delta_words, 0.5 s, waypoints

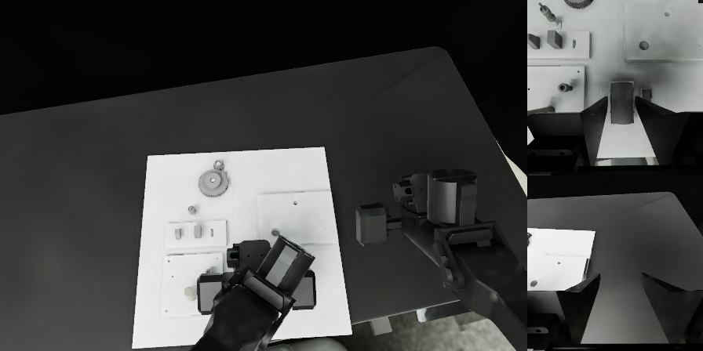R 236 652 271, -8 74 66, 99 0 12, 61. L -11 720 153, -2 91 42, 100 0 5, 40. Camera 758, 0 89 45, 100 0 0

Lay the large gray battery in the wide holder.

R left 1 tipaway 0 open 1 L left 26 up 67 near 14 tipaway 4 cw 7 open 19
